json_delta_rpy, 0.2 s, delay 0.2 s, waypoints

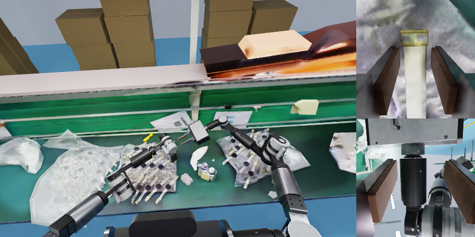R 588 -90 233, -24 91 -34, -97 -26 -1, 36. L 580 -2 29, 5 -7 -100, -81 -58 0, 24. Camera -58 -39 1146, 68 -3 -73, -7 -100 -2

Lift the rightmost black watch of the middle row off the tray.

{"right": {"position": {"x": -0.2, "y": 0.1, "z": -0.4}, "rotation": {"roll": -0.1, "pitch": -0.6, "yaw": 0.5}}, "left": {"position": {"x": 0.3, "y": 0.0, "z": -1.3}, "rotation": {"roll": 0.0, "pitch": 0.0, "yaw": 0.4}, "grip": 0.24}}
